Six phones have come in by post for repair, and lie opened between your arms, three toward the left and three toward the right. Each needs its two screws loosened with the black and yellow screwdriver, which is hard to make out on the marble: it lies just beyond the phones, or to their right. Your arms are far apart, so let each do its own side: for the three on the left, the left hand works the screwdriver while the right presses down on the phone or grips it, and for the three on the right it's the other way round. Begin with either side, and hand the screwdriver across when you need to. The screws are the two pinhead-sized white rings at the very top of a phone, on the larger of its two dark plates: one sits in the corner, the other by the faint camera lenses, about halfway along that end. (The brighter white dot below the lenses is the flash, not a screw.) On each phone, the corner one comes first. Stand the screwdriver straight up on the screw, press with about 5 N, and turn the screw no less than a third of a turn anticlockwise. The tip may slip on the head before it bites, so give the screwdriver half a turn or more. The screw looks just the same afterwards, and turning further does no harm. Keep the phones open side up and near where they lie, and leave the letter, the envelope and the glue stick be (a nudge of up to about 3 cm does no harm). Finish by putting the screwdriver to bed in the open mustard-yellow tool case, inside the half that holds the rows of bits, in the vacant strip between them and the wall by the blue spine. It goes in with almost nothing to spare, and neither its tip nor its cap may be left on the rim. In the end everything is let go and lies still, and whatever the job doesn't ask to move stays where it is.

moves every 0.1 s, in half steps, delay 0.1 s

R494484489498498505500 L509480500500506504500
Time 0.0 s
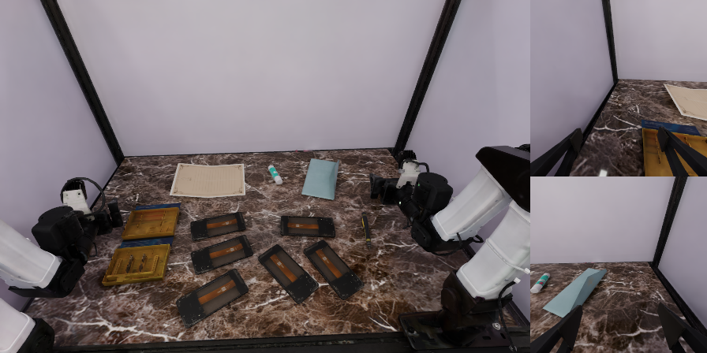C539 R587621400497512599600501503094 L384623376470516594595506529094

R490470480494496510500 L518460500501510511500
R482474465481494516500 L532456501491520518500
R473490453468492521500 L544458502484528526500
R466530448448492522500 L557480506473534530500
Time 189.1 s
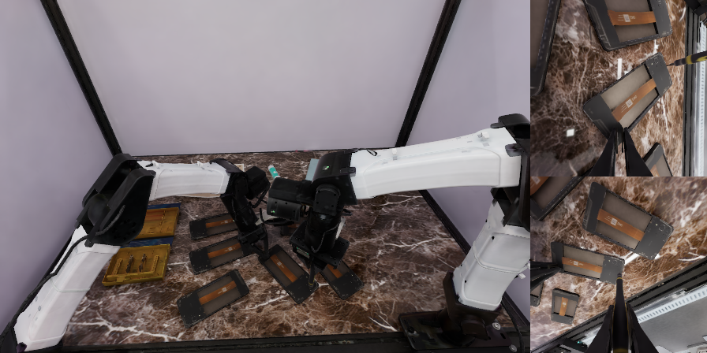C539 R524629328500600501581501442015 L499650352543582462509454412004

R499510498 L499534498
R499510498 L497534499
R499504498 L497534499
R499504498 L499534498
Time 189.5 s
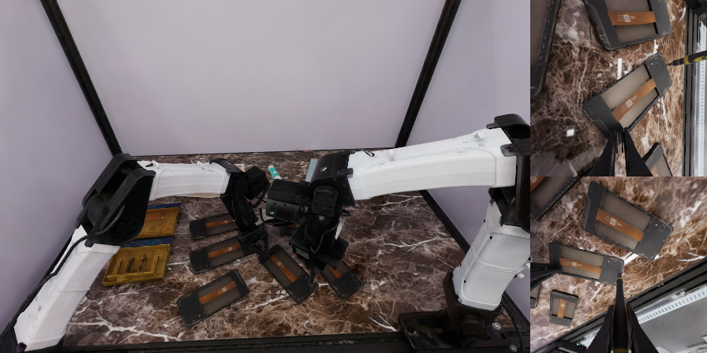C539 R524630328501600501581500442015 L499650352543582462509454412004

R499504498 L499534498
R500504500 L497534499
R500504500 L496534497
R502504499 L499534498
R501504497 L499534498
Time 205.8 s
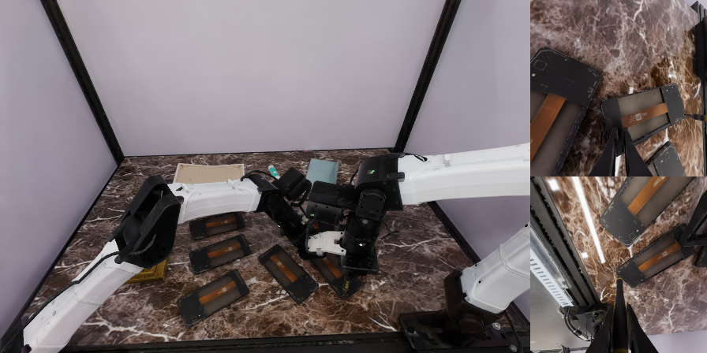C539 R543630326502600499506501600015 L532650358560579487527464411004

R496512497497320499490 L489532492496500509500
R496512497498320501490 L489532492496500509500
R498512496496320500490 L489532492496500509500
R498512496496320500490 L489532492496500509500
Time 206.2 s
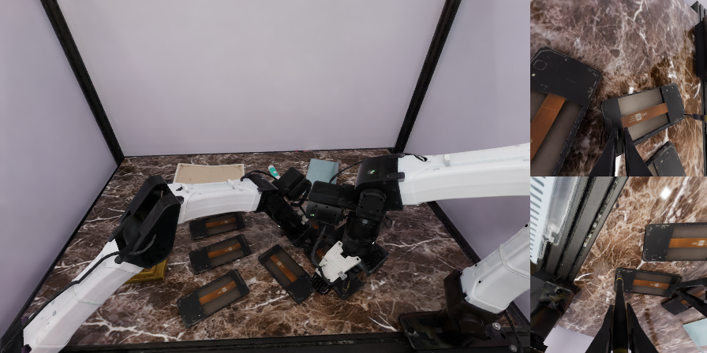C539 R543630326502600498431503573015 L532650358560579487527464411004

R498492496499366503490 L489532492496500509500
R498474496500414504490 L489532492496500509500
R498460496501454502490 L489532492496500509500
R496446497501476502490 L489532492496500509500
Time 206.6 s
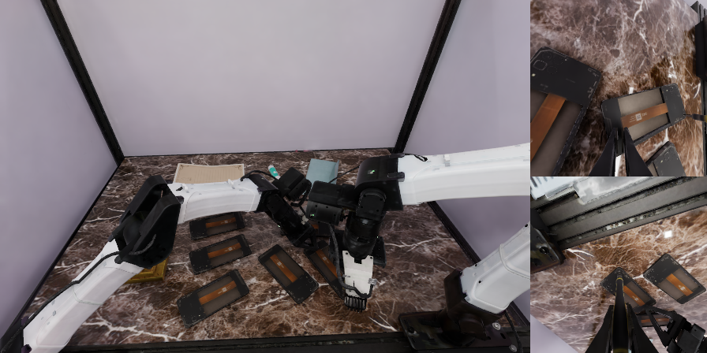C539 R543630326503600498402503521015 L532650358560579487527464411004

R509442504504502507490 L489532492496500509500
R528450506504522512490 L489532492496500509500
R545466508504538512490 L489532492496500509500
R553476511504550512490 L489532492496500509500
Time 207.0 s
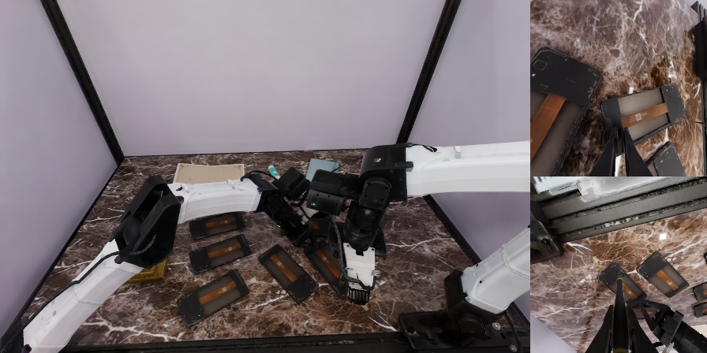C539 R542624328498600500402498520015 L532650358561579487527464411004

R556490509501554506490 L489532492496500509500
R554500508497556504490 L489532492496500509500
R539500505499542503490 L489532492496500509500
R526506498496542497490 L489532492496500509500
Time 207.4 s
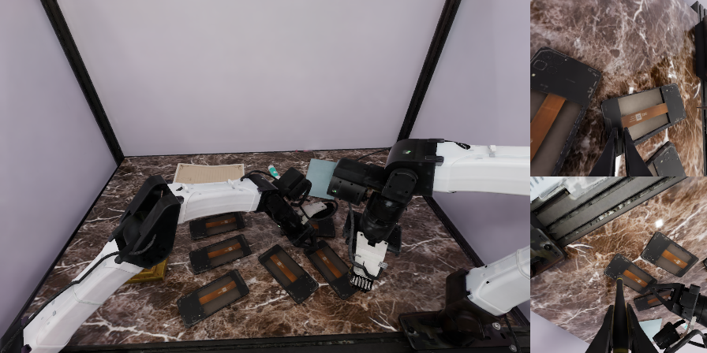C539 R548623331494600503410493542015 L532650358561579487527464411004

R514512493493544495490 L489532492496500509500
R511512492492538493490 L489532492496500509500
R511510492491574496490 L489532492496500509500
R509502491494612501490 L489532492496500509500
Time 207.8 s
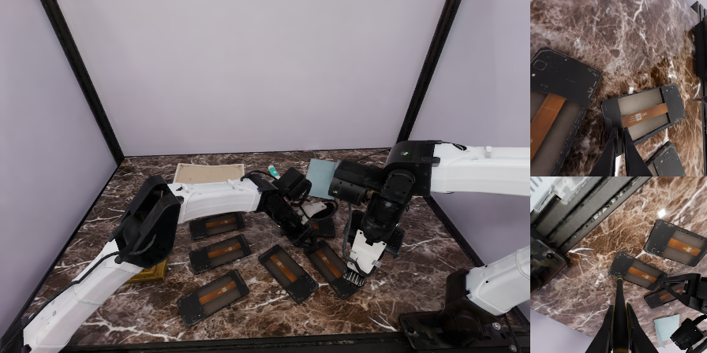C539 R550625331497600502418496557015 L532650358561579487527464411004

R509500491495646503490 L489532492496500509500
R509500491495666503490 L489532492496500509500
R509500491495674503490 L489532492496500509500
R507500492496678505490 L489532492496500509500
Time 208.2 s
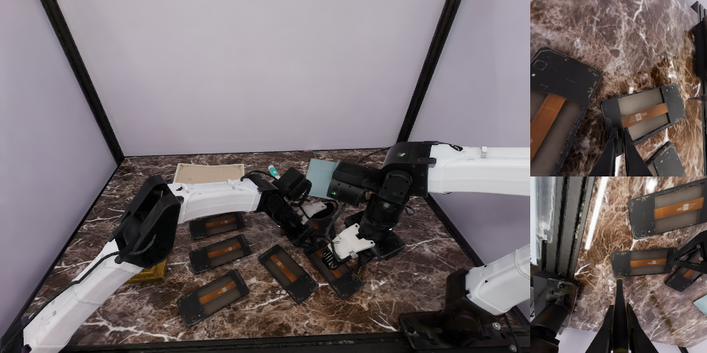C539 R550625331497600502466497594015 L532650358561579487527464411004

R507500492494680505490 L489532492496500509500
R507500492494680505490 L489532492496500509500
R505500493494682505490 L489532492496500509500
R505498493496682505490 L489532492496500509500
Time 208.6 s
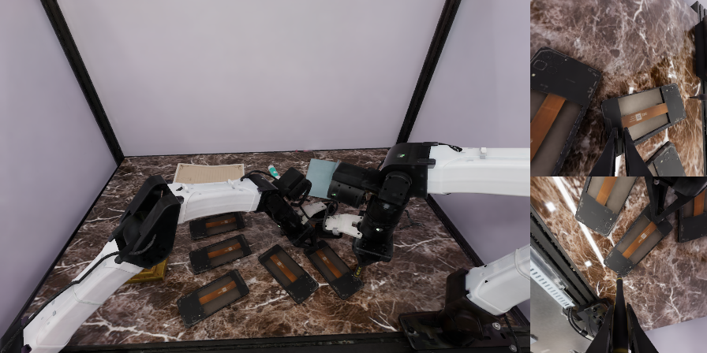C539 R551626331498600502544499590015 L532650358561579487527464411004

R505500493496684505490 L489532492496500509500
R505500493496684505490 L489532492496500509500
R505500493494684505490 L489532492496500509500
R505500493494686505490 L489532492496500509500
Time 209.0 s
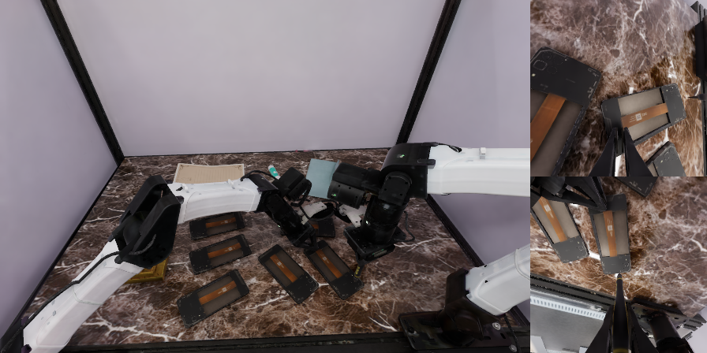C539 R551626330499600503596501530015 L532650358561579487527464411004

R503500494495686507490 L489532492496500509500
R503502494495688507490 L489532492496500509500
R503506494496640505490 L489532492496500509500
R505510493497594504490 L489532492496500509500
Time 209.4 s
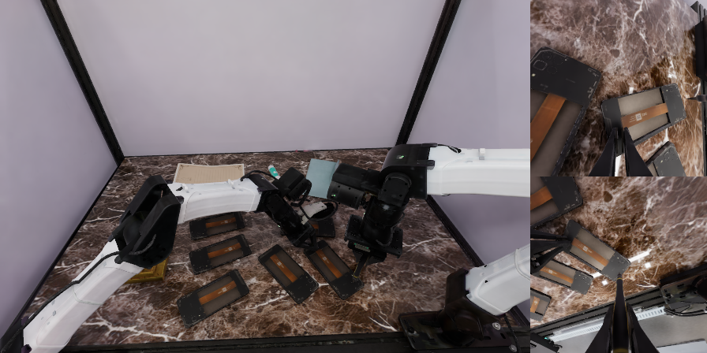C539 R550627331499600503588503452015 L532650358561579487527464411004

R505512493497554504490 L489532492496500509500
R505512493498530501490 L489532492496500509500
R503506494499518503490 L489532492496500509500
R502500495499512503490 L489532492496500509500
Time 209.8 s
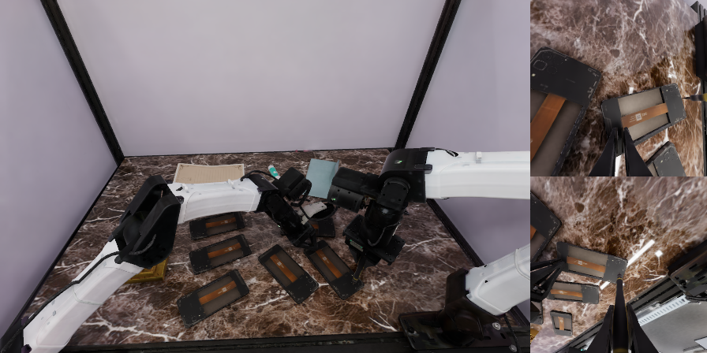C539 R550629330499600503571503430015 L532650358561579487527464411004

R503498494499508503490 L489532492496500509500
R505498493498506501490 L489532492496500509500
R505498493 L489532492496500509500
R505498493 L489532492496500509500
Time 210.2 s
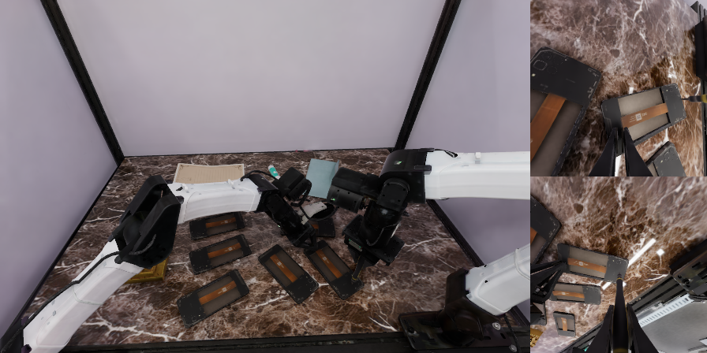C539 R550629331499600503569503428015 L532650358561579487527464411004

R505496493 L489532492496500509500
R503496494 L489532492496500509500
R504496495 L489532492496500509500
R504498495 L489532492496500509500
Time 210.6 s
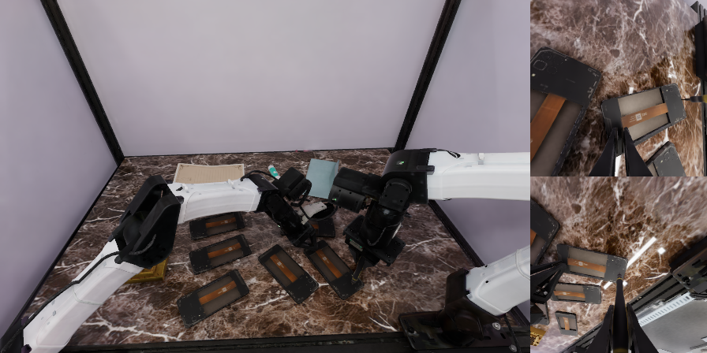C539 R550629330498600503568504427015 L532650358561579487527464411004

R504500498 L489532492496500509500
L489532492496500509500
L489532492496500509500
L489532492496500509500
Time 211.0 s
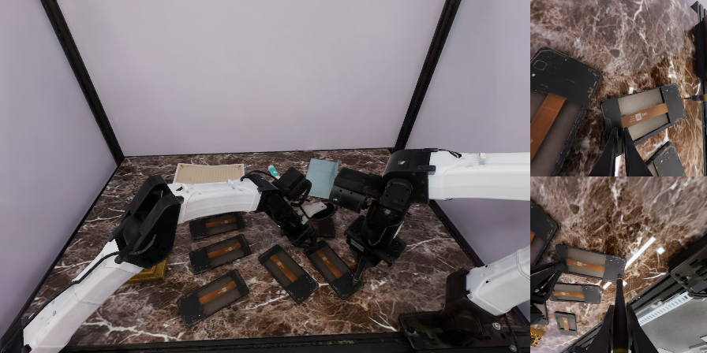C539 R551628330498600502568503426015 L532650358561579487527464411004

L489532492496500509500
R500502500 L489532492496500509500
R500504500 L489532492496500509500
R503504501499500498490 L489532492496500509500
R503506501 L489532492496500509500
R503508501498500496490 L489532492496500509500
R503508501 L489532492496500509500
R503510501497498495490 L489532492496500509500
R503510501497498495490 L489532492496500509500
R503510501497498495490 L489532492496500509500
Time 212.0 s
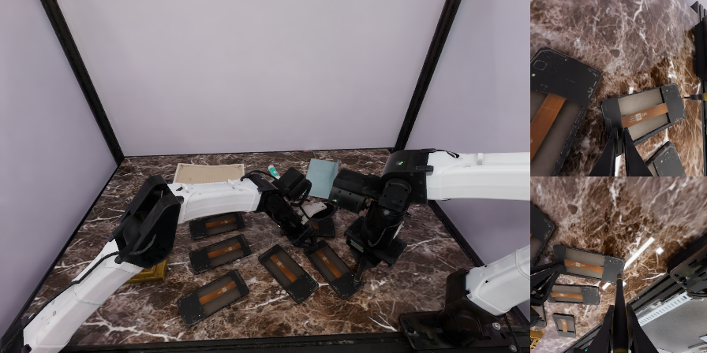C539 R551629330500600502568502426015 L532650358561579487527464411004

R503510501 L489532492496500509500
R503508501497500495490 L489532492496500509500
R503508501 L489532492496500509500
R503508501 L489532492496500509500
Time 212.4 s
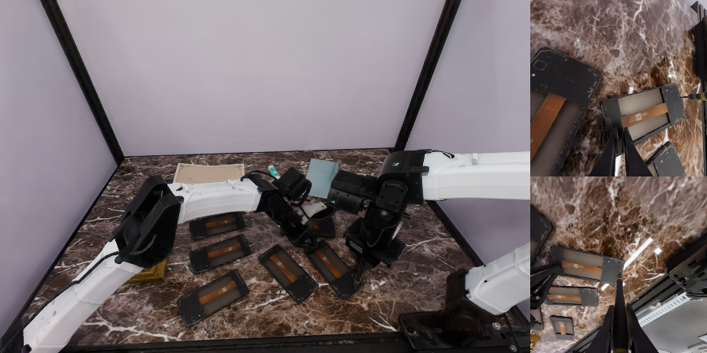C539 R551630329501600501568500426015 L532650358561579487527464411004

R503506501 L489532492496500509500
R503504501 L489532492496500509500
R503504501 L489532492496500509500
R502504499 L489532492496500509500
R503504501 L489532492496500509500
R503504501 L489532492496500509500
R502504499 L489532492496500509500
R502504499 L489532492496500509500
R502504499 L489532492496500509500
R502504499 L489532492496500509500
R502504499 L489532492496500509500
R502504499 L489532492496500509500
R502506499 L489532492496500509500
R502508499 L489532492496500509500
R502510499 L489532492496500509500
R502510499 L489532492496500509500
R501510502499452498490 L489532492496500509500
R501510502497404499490 L489532492496500509500
R501510502497364499490 L489532492496500509500
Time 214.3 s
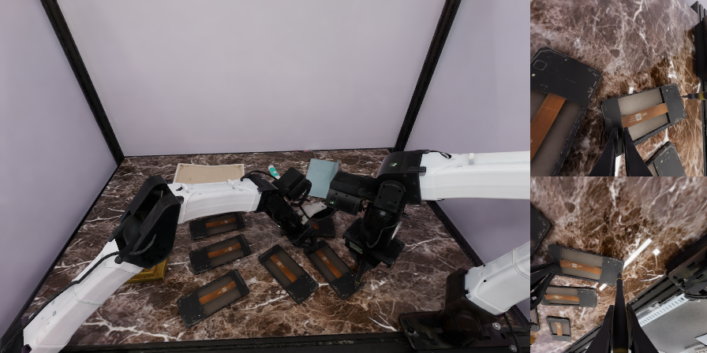C539 R551630329502600500573499432015 L532650358561579487527464411004

R499510503497342499490 L489532492496500509500
R499510503497332499490 L489532492496500509500
R496510502497326499490 L489532492496500509500
R495508503498322501490 L489532492496500509500
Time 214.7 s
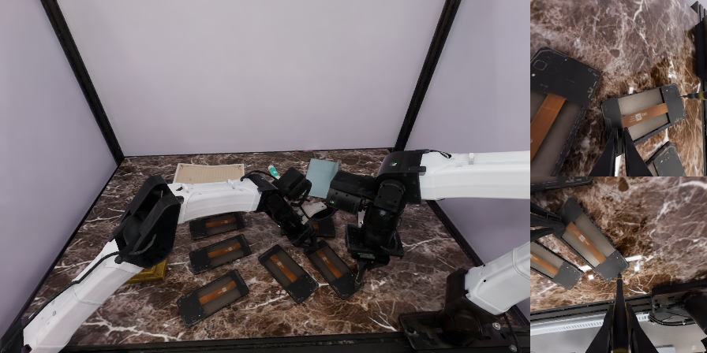C539 R551630329501600500600499494015 L532650358561579487527464411004

R495508503498320501490 L489532492496500509500
R495508503498320501490 L489532492496500509500
R494508501498320501490 L489532492496500509500
R494508501498320501490 L489532492496500509500
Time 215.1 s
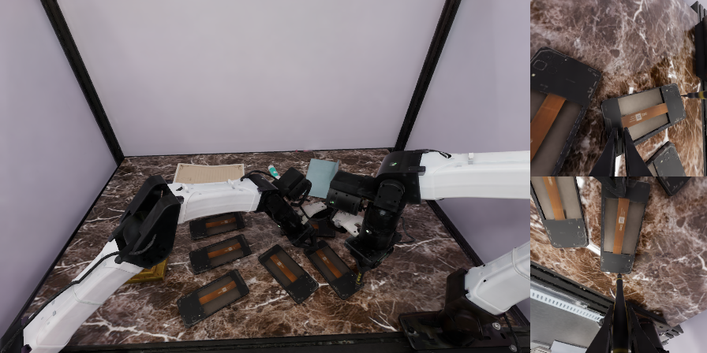C539 R552630329500600499573500568015 L532650358561579487527464411004

R492508502499318503490 L489532492496500509500
R494508501499318503490 L489532492496500509500
R494508501499318503490 L489532492496500509500
R493508499499318503490 L489532492496500509500
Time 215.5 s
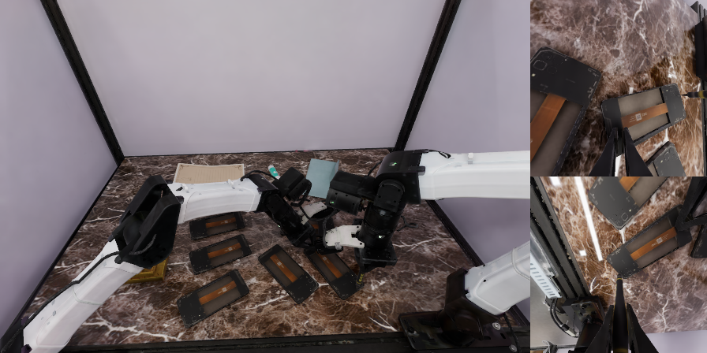C539 R552630330501600499501501600015 L532650358561579487527464411004

R493508499498318501490 L489532492496500509500
R493508499498318501490 L489532492496500509500
R495508498498318501490 L489532492496500509500
R495492498499364503490 L489532492496500509500
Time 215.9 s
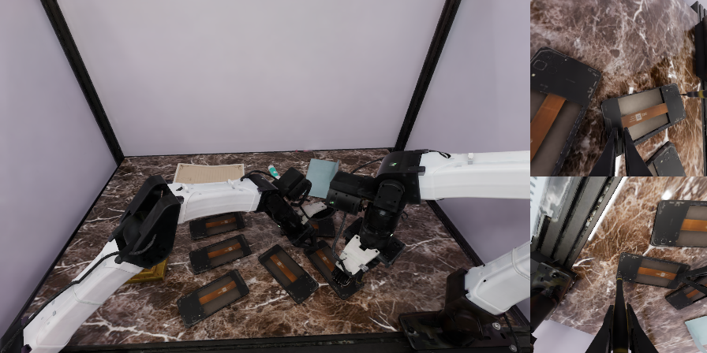C539 R552630330501600498428502569015 L532650358561579487527464411004

R493476499502412504490 L489532492496500509500
R495462498501452502490 L489532492496500509500
R495448498500472500490 L489532492496500509500
R495450498502530499490 L489532492496500509500
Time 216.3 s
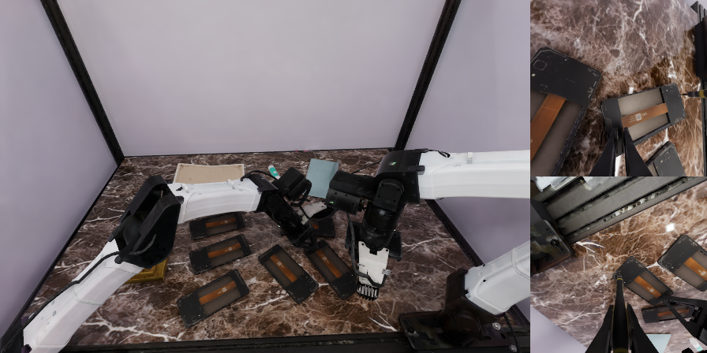C539 R552629330503600498406503533015 L532650358561578487527464411004

R493464499504584500490 L489532492496500509500
R495478498504628500490 L489532492496500509500
R495482498505654502490 L489532492496500509500
R489482501508666503490 L489532492496500509500
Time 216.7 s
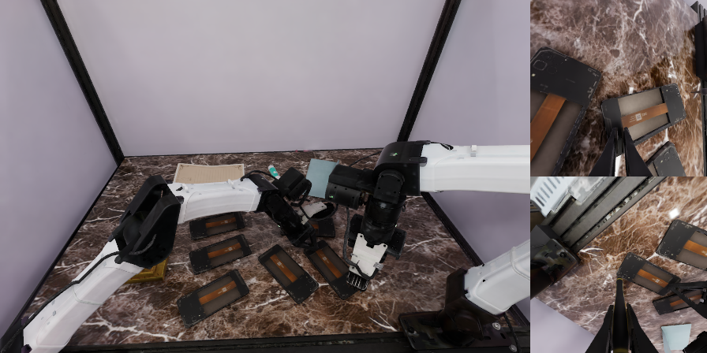C539 R552626329504600496421506561015 L532650358561578487527464411004

R488482502511672503490 L489532492496500509500
R487482505511676503490 L489532492496500509500
R487482505511678503490 L489532492496500509500
R485482506512678505490 L489532492496500509500
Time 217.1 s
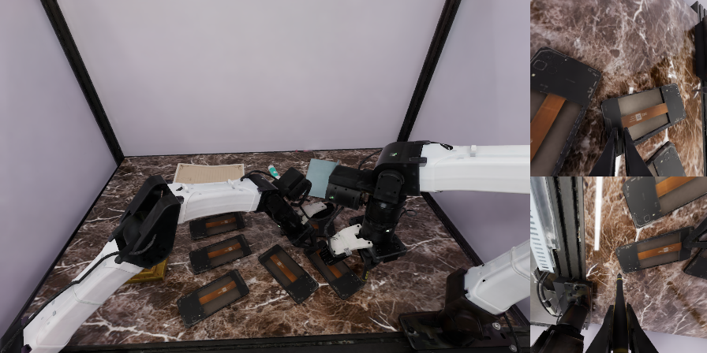C539 R553626329505600497488504599015 L532650358561578487527464411004

R485482506512680505490 L489532492496500509500
R485482506512662505490 L493502495500500504500
R484482504510644506490 L497472499504500500500
R484482504510630506490 L501444502507500496500
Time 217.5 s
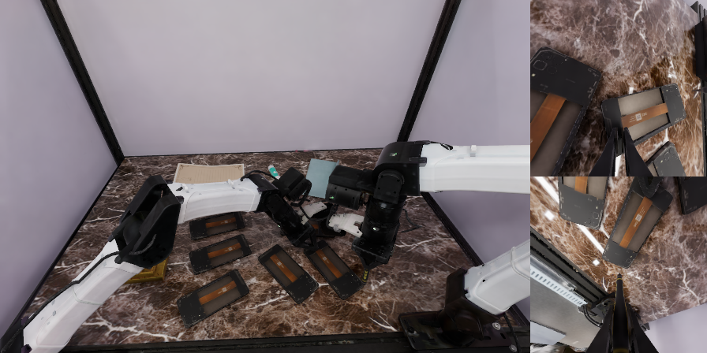C539 R553626329505600497562499579015 L532650358561578487527464411004

R484482504508598507490 L501440502506500495500
R484482504508600507490 L505410504511500490500
R484482504508608507490 L507382505513500486500
R484482504508608507490 L508364507516500483500
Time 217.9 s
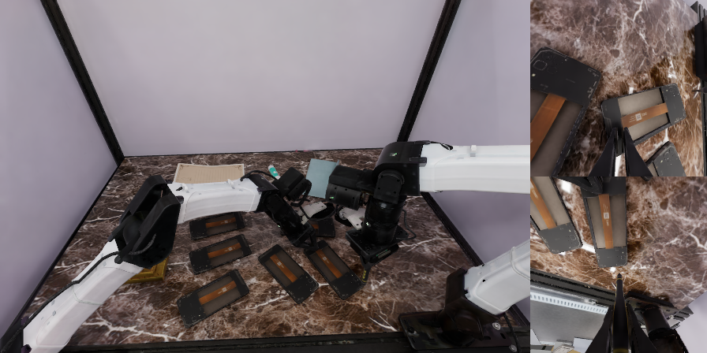C539 R553626328505600498592496538015 L531650358560579487527464411004

R484482504510626506490 L511340526525504471500
R484482504508596507490 L517340532526504468500
R484482504508566507490 L523344535528502467500
R484482504506536508490 L529352534525502467500
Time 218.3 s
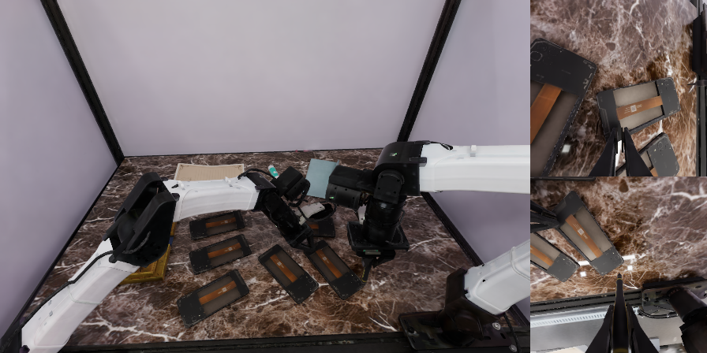C539 R553626328506600498599494490015 L529648356559580486527464411004

R484482504506518508490 L528360533525502469500
R484482504505510509490 L526364534523500470500
R484482504505506509490 L526364534523500470500
R484482504506550508490 L526342550531504459500
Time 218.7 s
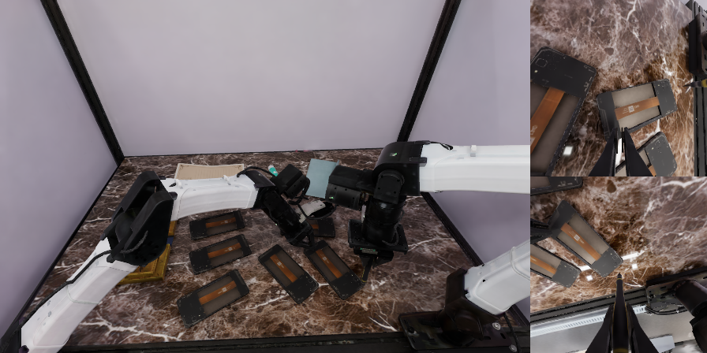C539 R553626328506600498598494479015 L530646357560579487526465410004

R488486504505548506490 L521358545528504463500
R492490502505540504490 L515388537523504470500
R494492519502530504490 L501424538520508474540
R492488536502530504490 L493452539522512473540
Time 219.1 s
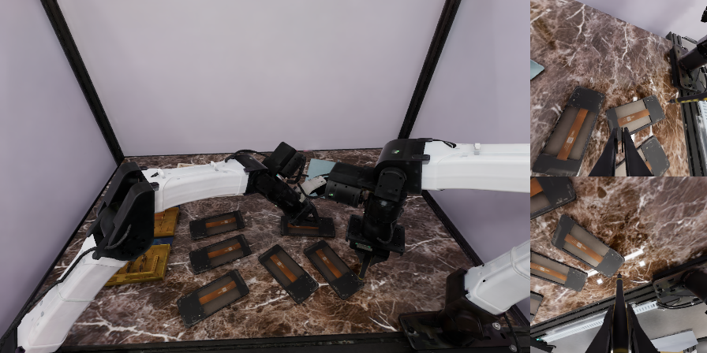C539 R551624329504600499592496461015 L533629363571570495520473406011

R488482565502538504490 L484460547525516471540
R489482582501546502490 L480450558532516466540
R494490562500534500490 L492436545526514468540
R496490561500536500490 L493446539529516469524
